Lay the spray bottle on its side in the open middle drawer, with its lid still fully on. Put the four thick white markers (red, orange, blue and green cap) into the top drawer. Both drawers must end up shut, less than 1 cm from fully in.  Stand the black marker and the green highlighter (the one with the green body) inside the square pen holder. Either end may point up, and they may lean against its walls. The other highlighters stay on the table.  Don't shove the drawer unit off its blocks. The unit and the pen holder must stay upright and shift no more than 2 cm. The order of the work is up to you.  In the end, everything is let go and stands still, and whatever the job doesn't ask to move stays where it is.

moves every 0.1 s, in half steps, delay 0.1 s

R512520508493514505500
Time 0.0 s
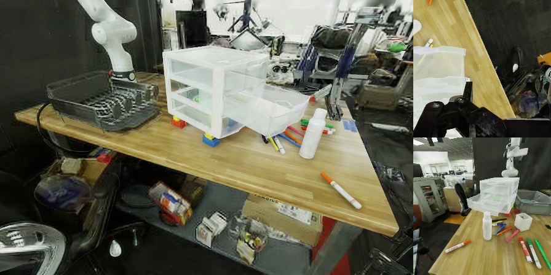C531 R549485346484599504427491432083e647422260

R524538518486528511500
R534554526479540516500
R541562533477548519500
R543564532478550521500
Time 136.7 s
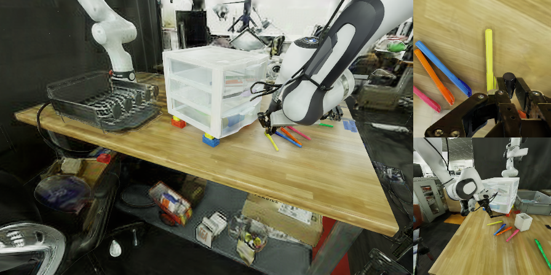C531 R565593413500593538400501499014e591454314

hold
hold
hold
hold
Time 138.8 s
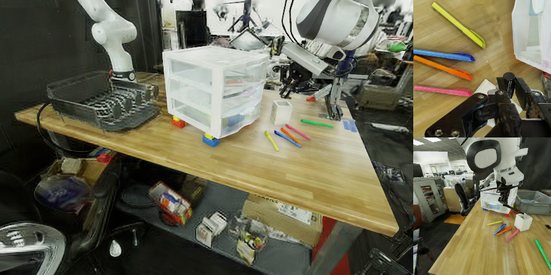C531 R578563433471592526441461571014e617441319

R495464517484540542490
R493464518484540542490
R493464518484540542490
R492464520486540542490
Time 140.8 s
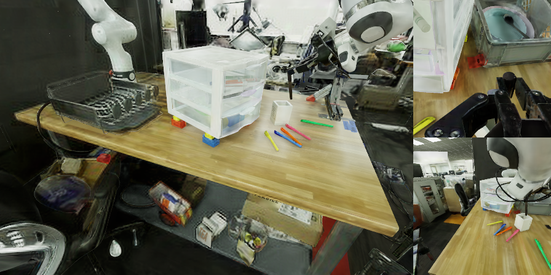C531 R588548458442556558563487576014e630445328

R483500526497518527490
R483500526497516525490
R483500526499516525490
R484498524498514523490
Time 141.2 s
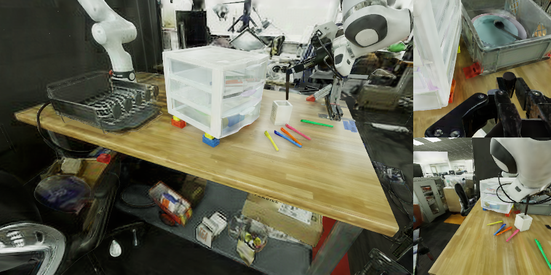C531 R588549461442552562571495570014e630447330

R483498518499510516490
R484496511502506510490
R483494507502502508490
R482492504501502506490
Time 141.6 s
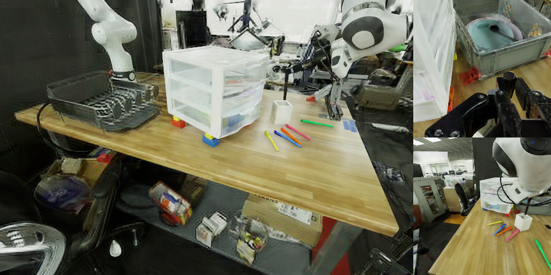C531 R588549463442550564574499567014e631448331

R484492503501500506490
R484494503501500506490
R486496501
R492498502
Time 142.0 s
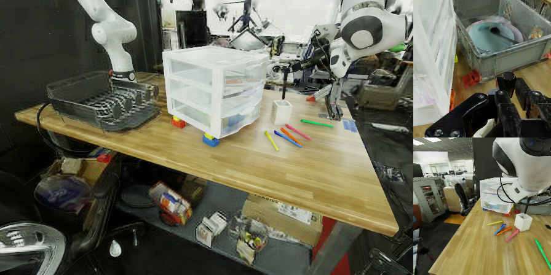C531 R587548463441549565574500567014e630448331

R496500501
hold
hold
hold
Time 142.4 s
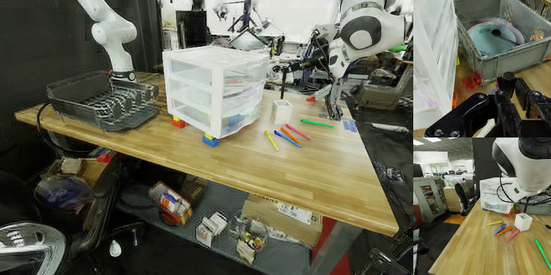C531 R586548463441548565574501567014e630449332

hold
R502512498
R503524495
R505550493
R507572493
R509586492
R509586494
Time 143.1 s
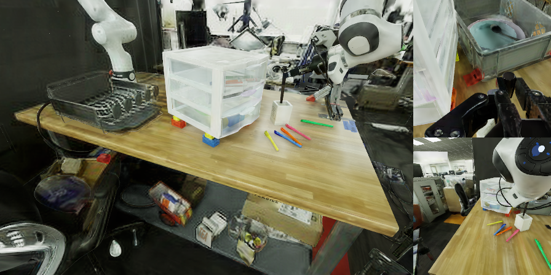C531 R587556462440548565574502567014e631451334

R508566498
R506552501
R505540503
R504534501
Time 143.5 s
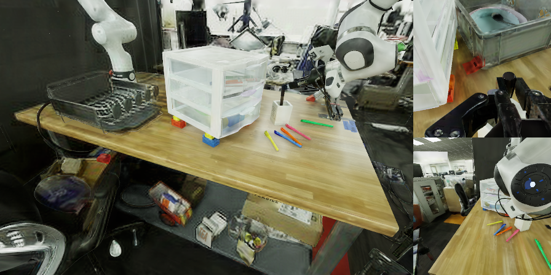C531 R588566461440548564574502567014e631456337

R504530501
R504526501
R504522501
R504520501
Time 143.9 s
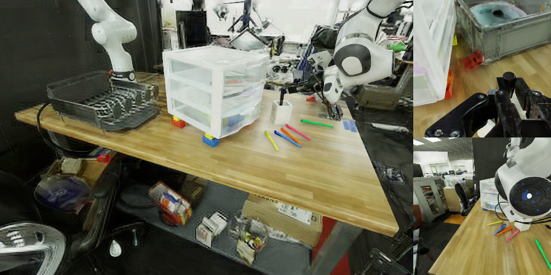C531 R588570461440548565574502567014e631458339

R506520501
R506516499
R504514499
R504512499
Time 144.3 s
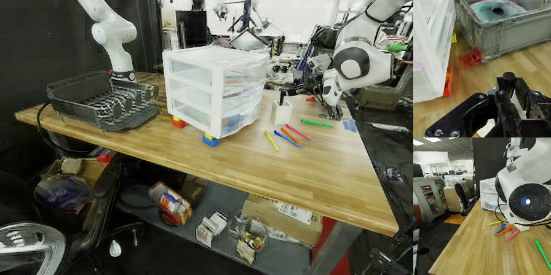C531 R588573461440547565574502567014e631460340

R504508499
R504506499
R504504501504500497518
R504504501504500497518
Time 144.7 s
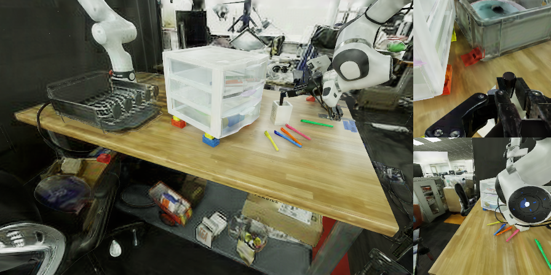C531 R588574461440547565574502567014e631460340

R504504499502500498518
R504504497500500498510
hold
hold
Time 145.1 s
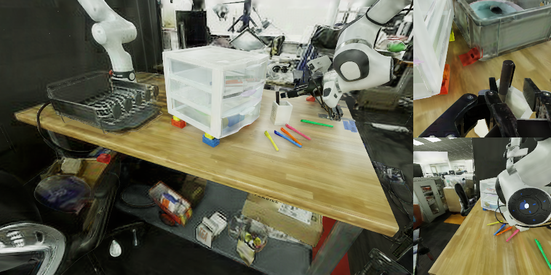C531 R589574461441547565574501567031e631460340

R495502497
R495502497
R495502497
hold
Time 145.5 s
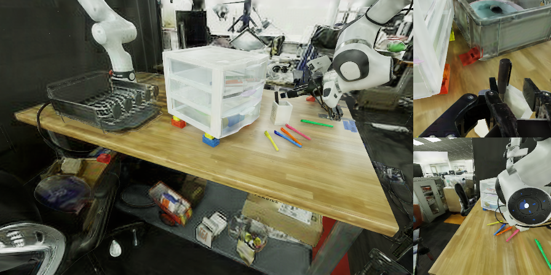C531 R588574461441547565574500567031e631460340

hold
hold
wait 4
R527474480500498498500
R551448459497496495500
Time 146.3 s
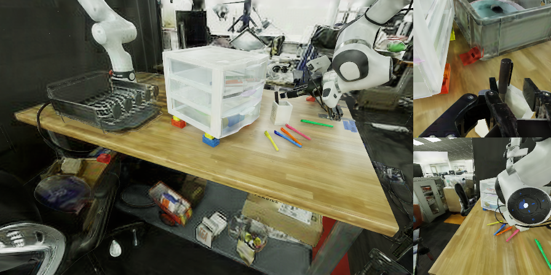C531 R588574461441547565574500567031e630460340

R575462455493490487500
R589478454490486482500
R589498458488484480500
R588520462486482478500
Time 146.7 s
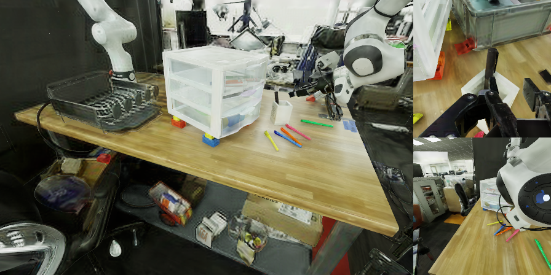C531 R600572458443554562571494571031e633456338

R584534463484482479500
R579538468484482479500
R578540470484482479500
R578544474484480479500
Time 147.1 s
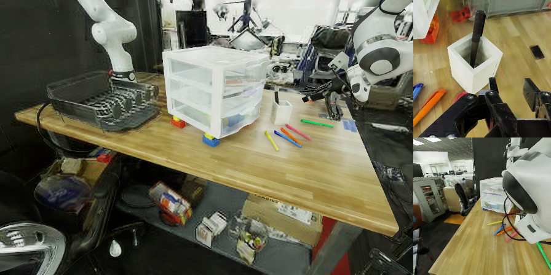C531 R614577455446565553564490577031e635456338

R577546477484480479500
R580550480484480479500
R579550486484482479500
R574548491486484478500
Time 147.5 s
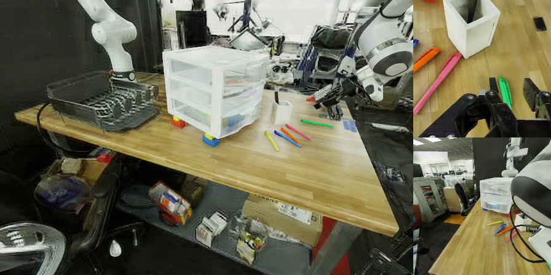C531 R626584451450575544555488583031e636457339

R553536498489488486500
R540532498489488488500
R535528499490488490500
R533526500490490490500
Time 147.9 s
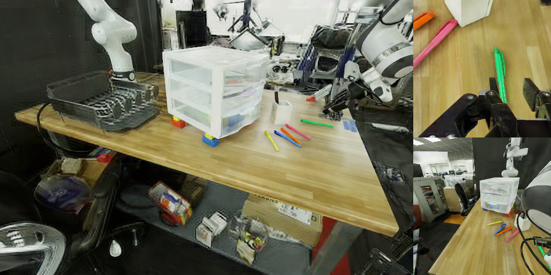C531 R635588450454580538549487586031e637460341

R531522500490492490500
R524520499490492492500
R520518498493494493500
R516516499493494495500
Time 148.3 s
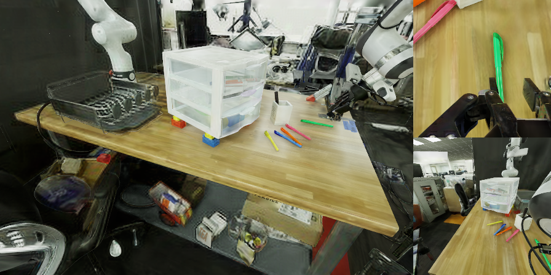C531 R639591450457583535545486588031e637462342

R516516497493494495500
R518514498493494495500
R516514499493496495500
R510510498493496497500
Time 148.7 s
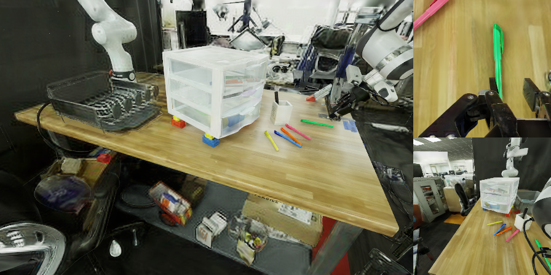C531 R641592450459585534543486589031e637463342

R506508499494498499500
R502506498494498499500
R500504498494498499500
R500504498494498501500
R500504498494498501500
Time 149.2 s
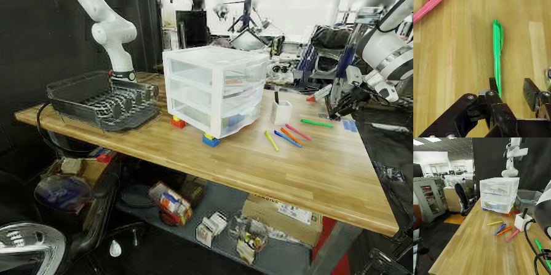C531 R642593450460585533542486589031e637463343

R502504500
R502504502
hold
hold
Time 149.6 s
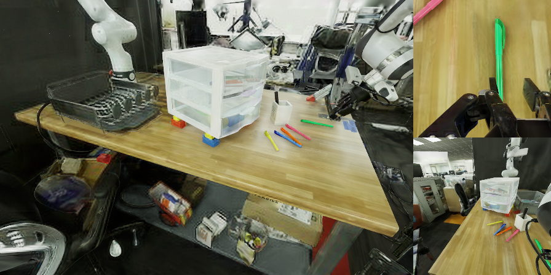C531 R642593450459586530542488590031e637464343

hold
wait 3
R494522501500496500500
R484548503500492500500
R483560505500494500500
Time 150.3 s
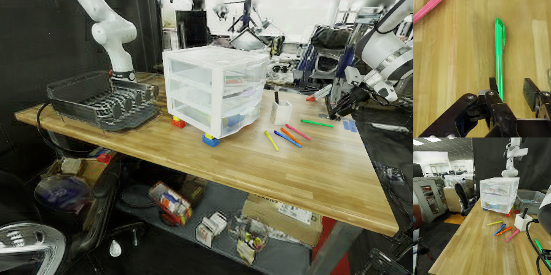C531 R642595450459586530541489590031e637466344

R482564510
R488552511
R493534514
R497518515506498501500
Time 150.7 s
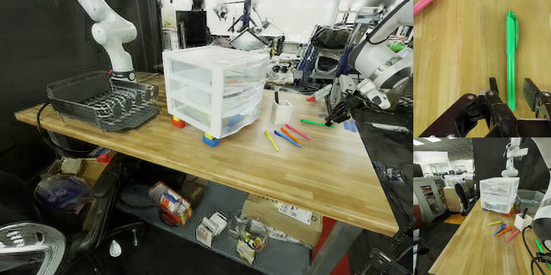C531 R640604449458587527540491591031e637471346

R499508515508498500500
R499502515508498500500
R498500511506498501500
R498500509506498499500
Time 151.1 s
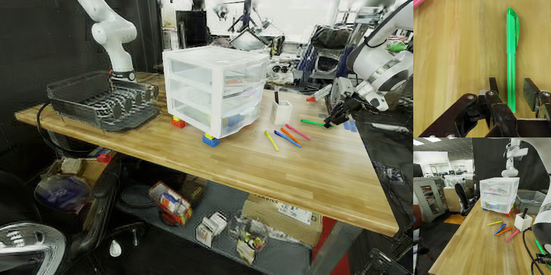C531 R640605450458587527540491591031e637473347

R495502507506498499500
R495502507506498499468
R497502507506498499468
R501502506506500499470
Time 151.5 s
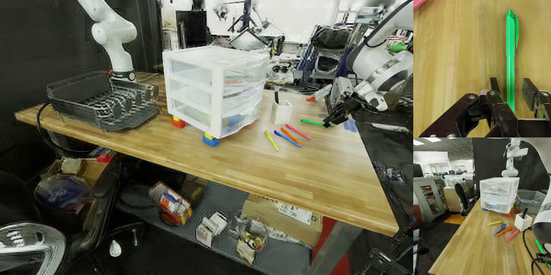C531 R639605450458587527539490592024e637473347

R503502505504502499480
R503500504502502500490
R502500500502500500490
R500500500500500500490
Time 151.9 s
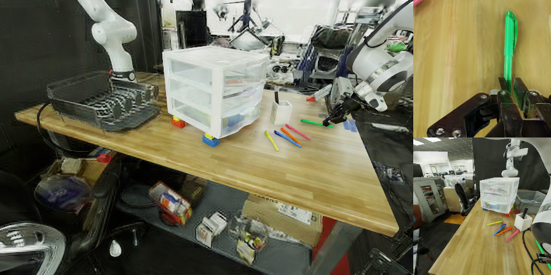C531 R639605451458586529539488591009e638473347

hold
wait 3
R500480498
R502460498
R512430489
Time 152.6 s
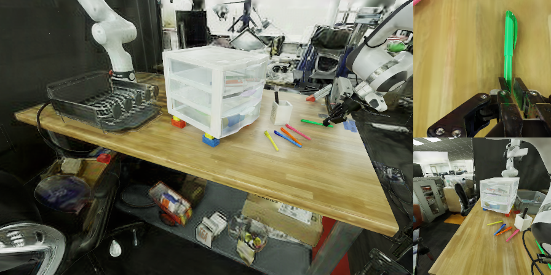C531 R639605451458586529539488591009e638472347

R523404481
R519414474
R511436465
R500462461492500502490
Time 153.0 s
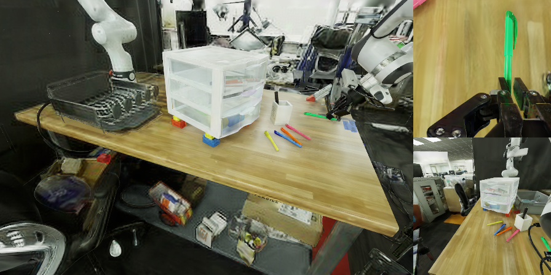C531 R642596454459585532539484591009e638468345

R494480460490498502490
R495488464490498502490
R495488473492500502490
R497488484
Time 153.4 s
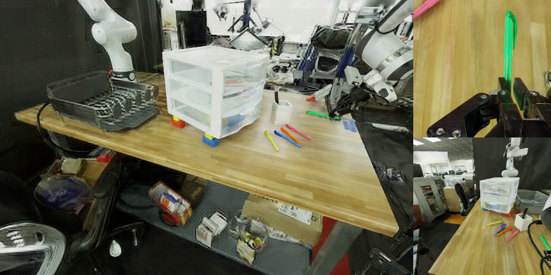C531 R642594450458586530539487591009e638465344

R498488492
R498494498
hold
R498504502
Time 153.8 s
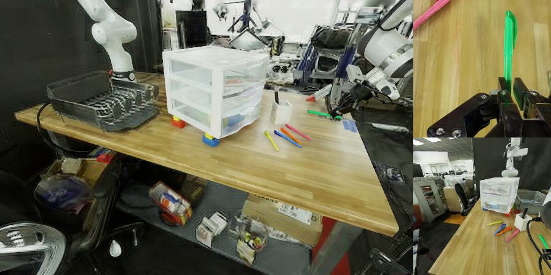C531 R642592449458586529539488591009e638463342

R501506504
R503504504
R503504505
R503504505
R501504504
R501504504
R501504504
R493494504509486494490
R486486501518474488490
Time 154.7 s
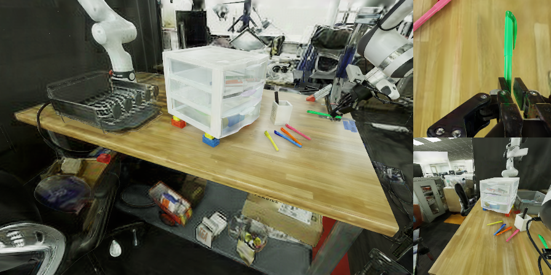C531 R642592448458586529539488591009e638463342

R478476500525462483490
R474466501531458480490
R469456498534456477490
R468452494534456477490
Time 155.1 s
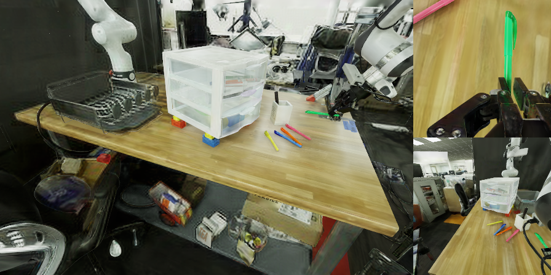C531 R639590450460586531519475595009e637461341

R470448492535456479490
R470448492535456479490
R472448491537456478490
R472448493537456478490
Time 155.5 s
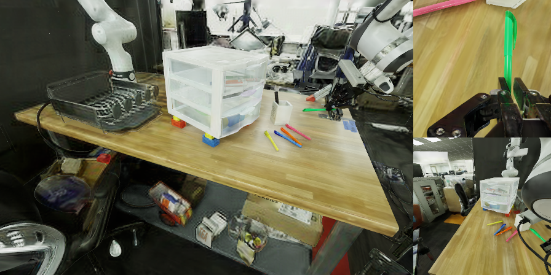C531 R635585451461585534498462592009e636457339

R472448493537456478490
R472448493537456478490
R475448495537458478490
R475448495535458479490
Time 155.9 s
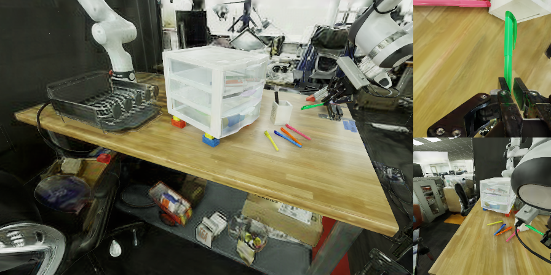C531 R629578451461583540471448580009e635453336

R475450497535458479490
R475450497537458478490
R473450499537458478490
R473452499537458478490
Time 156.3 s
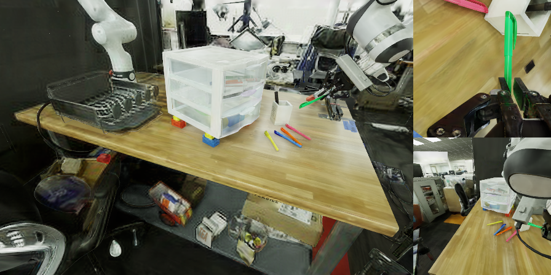C531 R624572453460580544450440563009e635450334

R471452500536458477490
R472452502536458477490
R470452502536458477490
R470454502536460477490
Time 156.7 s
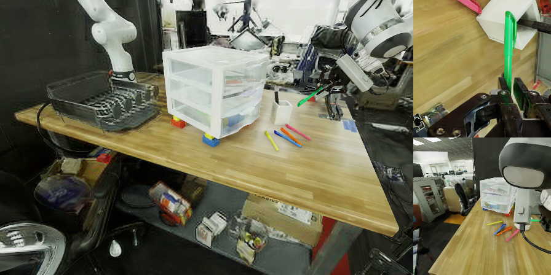C531 R618567454458577548433438540009e635448332

R468454504538460476490
R469456506538460474490
R469456508538460474490
R467456511538460474490
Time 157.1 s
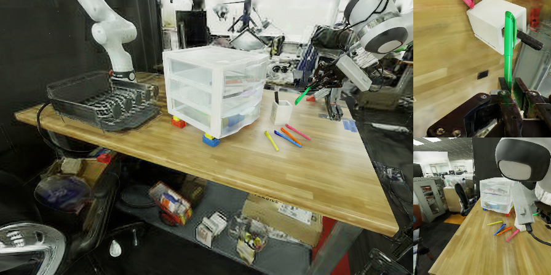C531 R612562455455573551421441514009e636447331

R468456514538460474490
R467456517538460476490
R467458521540462476490
R465458521540460476490
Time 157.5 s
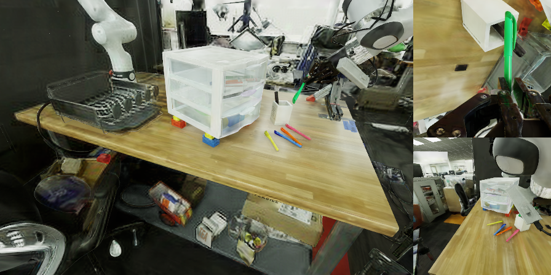C531 R605557457452570553414450488009e635446330

R466462523540460476490
R464462523538460476490
R464466523538460478490
R462472524538460478490
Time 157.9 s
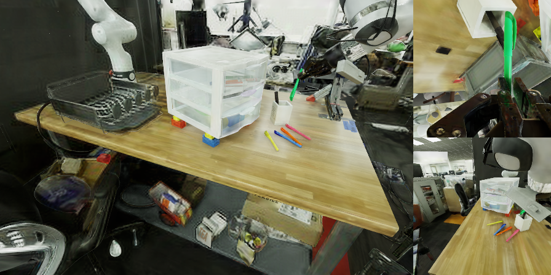C531 R599553459449567554414464463009e635446330

R476480521529470484490
R478488523528474486490
R478494523526474487490
R478500525526474487490
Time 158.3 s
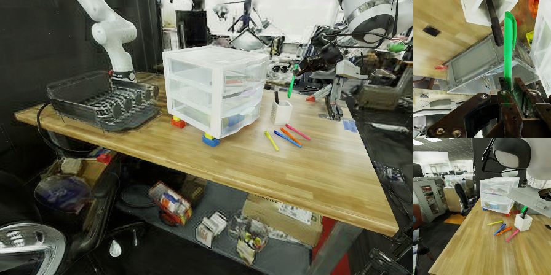C531 R595551460446565554418475449009e634446330

R484500524520482490490
R486502523521484492490
R486502523521484492490
R484502524520482490490
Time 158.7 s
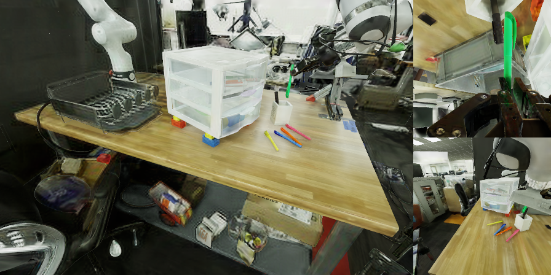C531 R592551461445564553423485438009e634447331

R485502525520482490490
R487502525519484492490
R490500522515488495490
R496500519512494498490
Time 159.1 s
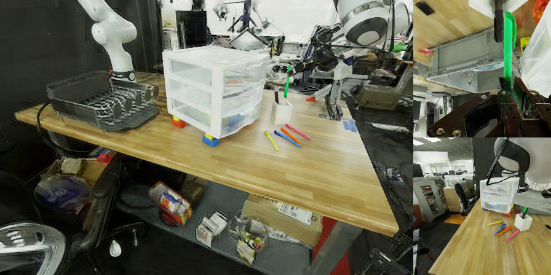C531 R590552462443563553427491432009e634449332

R497498517510496498490
R499496516508498498490
R499494515508498498490
R501496514508498500490
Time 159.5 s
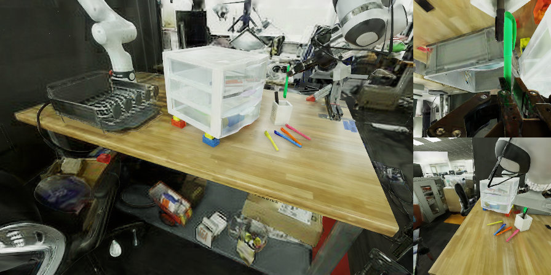C531 R590552462443563553428493431009e634449333

R502498510
R503502505
hold
hold
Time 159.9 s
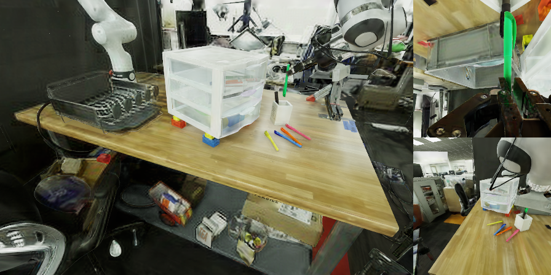C531 R590552464442561555429495430009e635450333

hold
hold
hold
hold
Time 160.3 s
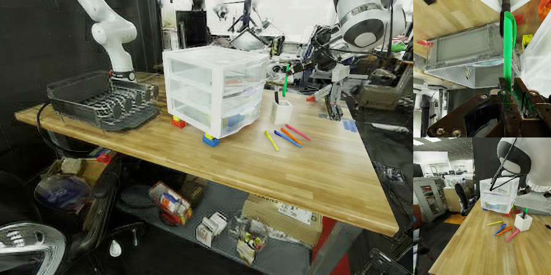C531 R590552464442560555429495430009e635450334

hold
R497508496
R493516493500502502490
R489532488501504504490
R487544486
R493564483
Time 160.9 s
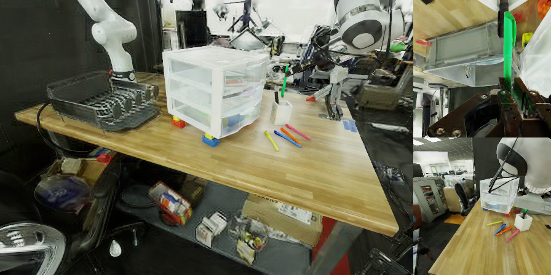C531 R588554463441558556428494431009e635451334

R501576484
R505582485
R508580488
R505560493
